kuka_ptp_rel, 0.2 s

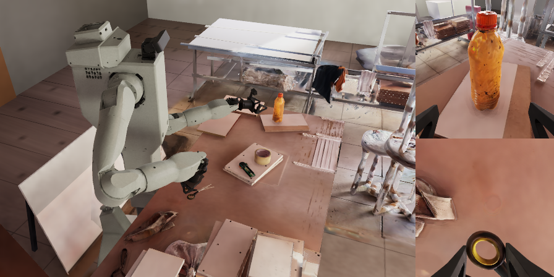R joints -23 -73 55 125 14 15 81, 293 -249 126, -31 14 -94, 46 89 -2, 38. L joints 6 4 26 -91 2 20 0, 640 558 161, 87 44 -21, 45 -89 0, 89. Camera 550 -1527 1307, -10 82 -56, 99 12 0

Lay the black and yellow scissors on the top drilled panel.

R: PTP_REL {A1 -1.81, A2 5.64, A3 0.16, A4 -1.80, A5 0.32, A6 -5.49, A7 2.25}
R: GRIP(25.0)
L: GRIP(90.0)
